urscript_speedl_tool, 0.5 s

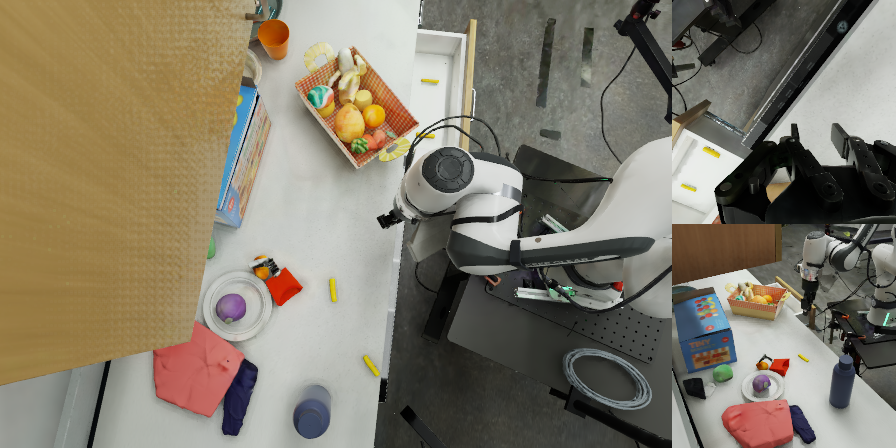R 142 896 199, -5 100 2, -88 -4 -48, 42. Camera 995, 0 98 20, 100 0 0

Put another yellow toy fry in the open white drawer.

speedl(in_tool([0.063, 0.134, -0.002, 0.02, 0.02, 0.26]), a=5)
rq_move(134)
